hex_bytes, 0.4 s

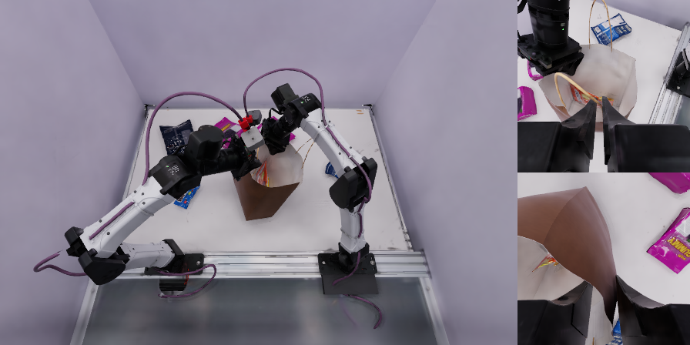R 51 748 522, -51 86 8, 19 2 98, 29. L -2 616 383, 81 39 43, 45 5 -89, 9. Camera 969, 0 87 49, 100 -1 0

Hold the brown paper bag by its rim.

81380876183D872831AAF7F980D80E7E680D7F0FFF
